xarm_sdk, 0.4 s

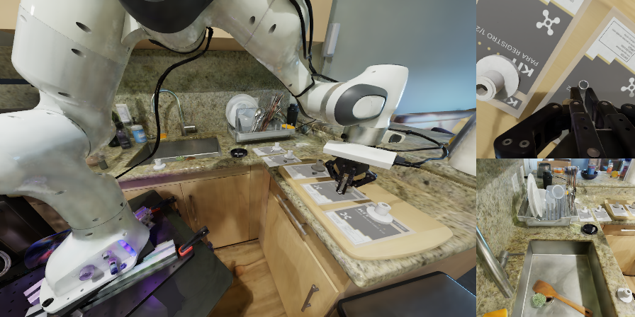R 546 -444 218, -1 -1 -100, 11 99 -1, 9. Camera 41 -440 534, 66 60 -46, 66 -75 -2
arm.set_servo_cartesian([546.3, -444.5, 218.1, -179.2, -0.5, 173.9])
arm.set_gripper_position(89)

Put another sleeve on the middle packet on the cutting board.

arm.set_servo_cartesian([552.6, -448.1, 209.0, -179.8, -0.1, 173.9])
arm.set_gripper_position(0)
